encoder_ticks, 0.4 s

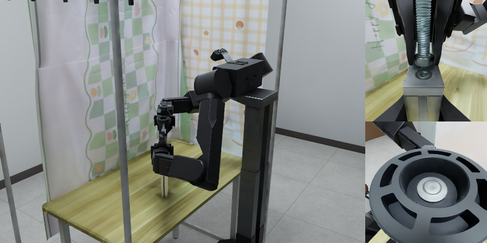R joints -51 4 71 -77 -53 60 30, 274 184 326, -51 76 -41, 82 57 2, 20. L joints -22 -37 -1 105 24 -45 15, 273 186 266, 56 -83 0, -83 -56 0, 30. Camera -742 1464 979, 54 -77 -34, -82 -58 0
1462,2090,2856,1171,1440,2727,2392,20,1800,1628,2037,3238,2317,1538,2217,30

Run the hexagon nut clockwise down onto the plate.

1580,2151,2812,973,1475,2472,2456,8,1800,1628,2037,3239,2317,1533,2217,0
